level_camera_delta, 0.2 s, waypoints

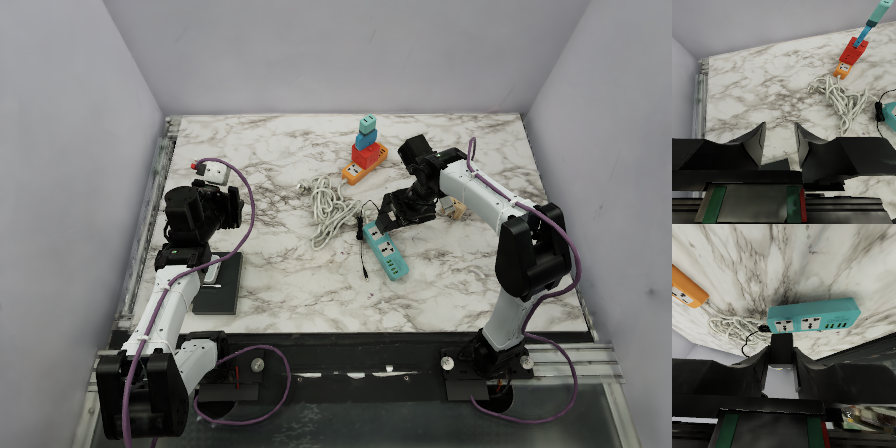R 129 848 489, -22 97 8, 32 15 -93, 37. L -241 777 504, 21 34 92, 97 0 -22, 45. Camera 960, 0 87 49, 100 0 0

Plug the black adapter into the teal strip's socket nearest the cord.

R499501503501500501463 L500500500500500500501
